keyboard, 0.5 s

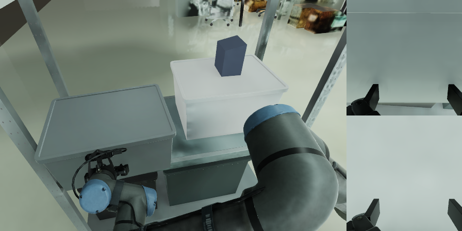R 1090 341 -800, 46 88 7, 17 -1 -99, 87. L -260 686 498, -19 64 74, 97 0 25, 87. Camera 761, -1 64 77, 100 2 0

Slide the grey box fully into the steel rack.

L> a4 r1 w66 e1
